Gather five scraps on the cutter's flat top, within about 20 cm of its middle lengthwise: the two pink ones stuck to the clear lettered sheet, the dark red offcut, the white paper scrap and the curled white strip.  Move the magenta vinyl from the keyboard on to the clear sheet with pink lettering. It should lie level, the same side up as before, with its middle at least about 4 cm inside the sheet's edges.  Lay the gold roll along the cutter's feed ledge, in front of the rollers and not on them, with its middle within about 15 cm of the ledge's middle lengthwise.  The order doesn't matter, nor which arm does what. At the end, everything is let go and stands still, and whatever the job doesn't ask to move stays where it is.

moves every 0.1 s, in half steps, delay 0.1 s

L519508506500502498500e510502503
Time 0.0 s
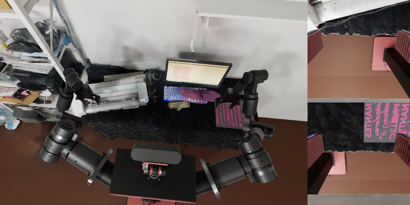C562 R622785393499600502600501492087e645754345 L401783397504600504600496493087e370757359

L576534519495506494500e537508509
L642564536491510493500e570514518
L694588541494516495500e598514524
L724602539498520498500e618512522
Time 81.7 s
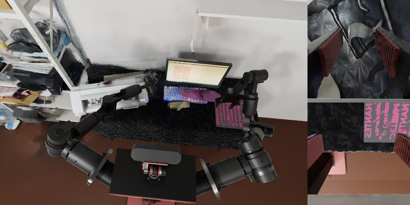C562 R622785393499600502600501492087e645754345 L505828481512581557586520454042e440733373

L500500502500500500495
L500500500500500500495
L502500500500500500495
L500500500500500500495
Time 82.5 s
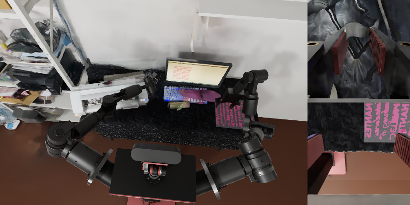C562 R622785393499600502600501492087e645754345 L505828481512581557586520453027e440733373

L500502500500500500495
L500500500500500500495
L500500500500500500495
L500500500500500500495
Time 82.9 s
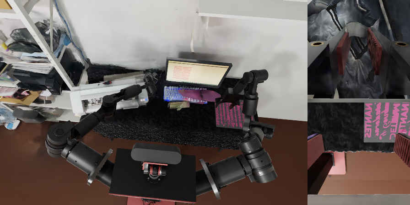C562 R622785393499600502600501492087e645754345 L505828482512581557586521453022e440733373

L500500500500500500495
L500500500500500500508
hold
hold
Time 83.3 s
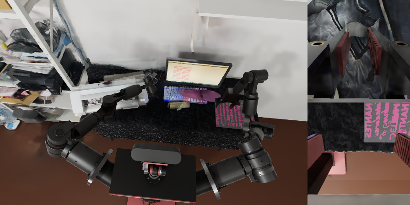C562 R622785393499600502600501492087e645754345 L505828482512581557586521453022e440733373

hold
L500496500
L502492498
L502490498
L502490500
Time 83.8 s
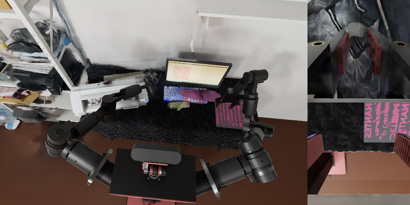C562 R622785393499600502600501492087e645754345 L505827481512581557586520453021e439733373

L500494500
hold
hold
hold
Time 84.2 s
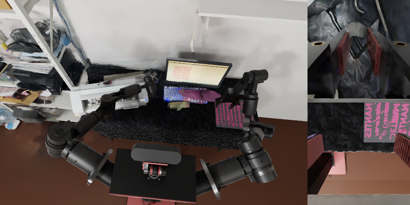C562 R622785393499600502600501492087e645754345 L506826481512581557586520453021e438732374

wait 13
L500498500
hold
hold
L500498500
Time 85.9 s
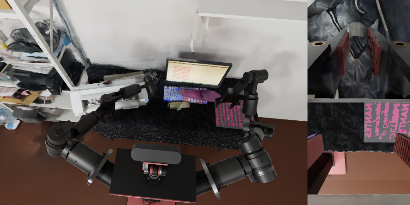C562 R622785393499600502600501492087e645754345 L505826481512581557586520453021e438732374

hold
L500498500
hold
L500496500
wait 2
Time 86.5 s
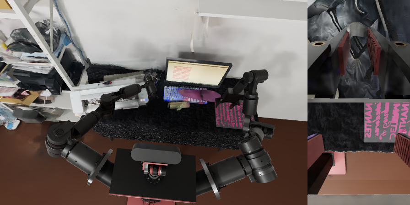C562 R622785393499600502600501492087e645754345 L505826481512581557586520453020e437732375

hold
hold
L506472495
L509448491
L507424493
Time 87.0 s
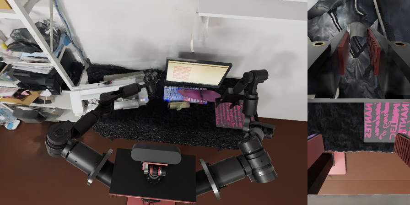C562 R622785393499600502600501492087e645754345 L506822480512581557586520454020e435731377

L506410495
L504404498
L502406498
L500422498
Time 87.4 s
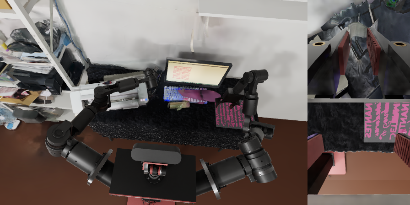C562 R622785393499600502600501492087e645754345 L507804478512581557586521453020e430724382

L500436500
L500466500
L502490500
hold
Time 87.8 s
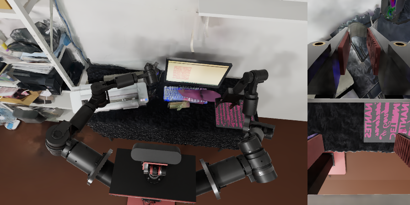C562 R622785393499600502600501492087e645754345 L508793478512581558586520454020e427718385

hold
L496498502e494498503
L483490510502502500500e479494508
L468478519504504498500e453490516
L448468527504504498500e432482522
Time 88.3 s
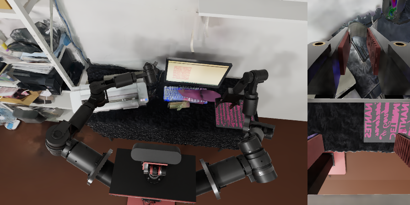C562 R622785393499600502600501492087e645754345 L506791479513580558586520453020e423717386

L430464528504504498500e412476522
L416458523506506495500e393472519
L401456515506508497500e377466513
L388458504504508500500e370460503
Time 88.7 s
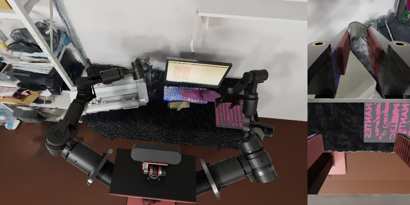C562 R622785393499600502600501492087e645754345 L491783484518578560584520449020e404712390

L381460488502508500500e363456492
L373464473502508500500e360452478
L372472455500506502500e362450464
L374480441498506504500e371450453
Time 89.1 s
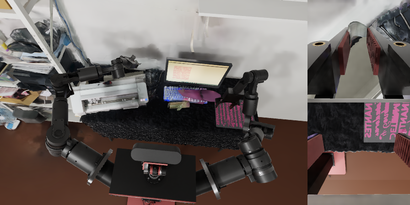C562 R622785393499600502600501492087e645754345 L468775479522577560581521444020e377703387

L383484428498506504500e381450442
L393488421496506504500e392452435
L405494418496504502500e408458434
L421496423496502502500e422462436
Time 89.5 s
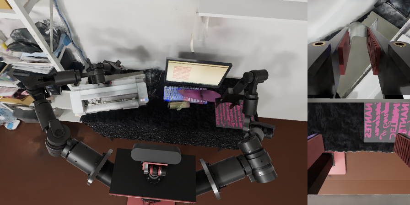C562 R622785393499600502600501492087e645754345 L446772463523579557577521440020e353694376

L436500431496504504500e443468447
L455500448e458478457
L473500470498500500500e476488474
L489502489e491494491
